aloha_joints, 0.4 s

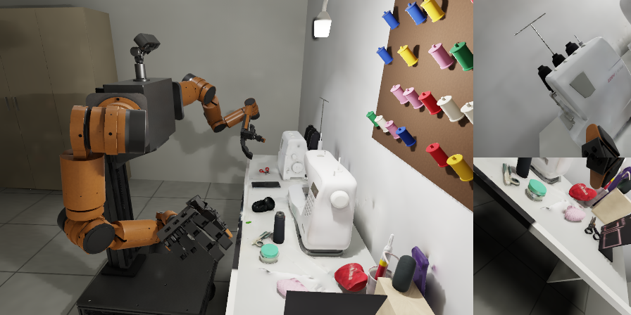R joints 86 -98 55 70 -105 -125 -43, 343 -542 195, 79 3 -61, -3 100 1, 150, tips -94 -46 167, -184 -206 116, -160 -231 112, -38 -91 42, -19 -109 34. L joints -70 -54 -153 95 -110 -124 -17, 434 506 190, 93 0 -36, 0 -100 1, 151, tips -94 46 167, -183 207 115, -159 231 112, -37 91 42, -19 109 34. Camera 456 -1215 715, -10 93 -34, 99 10 0
[-1.217, -0.938, -2.672, 1.653, -1.914, -2.167, -0.293, 1.00, -0.094, 0.046, 0.167, -0.183, 0.207, 0.115, -0.159, 0.231, 0.112, -0.037, 0.091, 0.042, -0.019, 0.109, 0.034, 1.493, -1.711, 0.959, 1.219, -1.831, -2.179, -0.749, 1.00, -0.094, -0.046, 0.167, -0.184, -0.206, 0.116, -0.160, -0.231, 0.112, -0.038, -0.091, 0.042, -0.019, -0.109, 0.034]

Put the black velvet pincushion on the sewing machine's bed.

[-1.256, -0.949, -2.592, 1.641, -1.914, -2.098, -0.305, 1.00, -0.094, 0.046, 0.167, -0.183, 0.207, 0.115, -0.159, 0.231, 0.112, -0.037, 0.091, 0.042, -0.019, 0.109, 0.034, 1.493, -1.711, 0.959, 1.219, -1.831, -2.179, -0.749, 1.00, -0.094, -0.046, 0.167, -0.184, -0.206, 0.116, -0.160, -0.231, 0.112, -0.038, -0.091, 0.042, -0.019, -0.109, 0.034]
